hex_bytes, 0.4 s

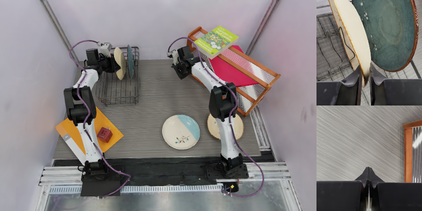R 115 863 728, -24 81 54, 81 -14 57, 0. L -255 824 773, 47 46 75, 88 -29 -37, 9. Camera 980, -2 85 52, 100 2 0

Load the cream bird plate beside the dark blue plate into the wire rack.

800800800800800800FFF7FF8188167FA803800FFF
